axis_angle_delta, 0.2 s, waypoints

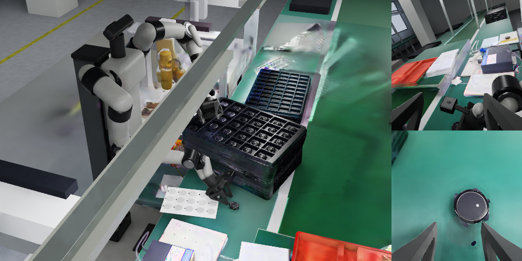R 489 -93 24, 71 -3 -71, -3 -100 1, 45. L 357 44 309, 34 -94 0, -88 -32 -35, 59. Camera 836 -1455 1327, -28 78 -56, 94 34 0

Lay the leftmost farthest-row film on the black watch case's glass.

right position: 0.2 0.1 -0.8; rotation: 0.19 -0.87 0.45 0.6; gripper: 4.6
left position: 0.0 0.0 0.0; rotation: 0.52 0.80 -0.31 0.5; gripper: 6.0
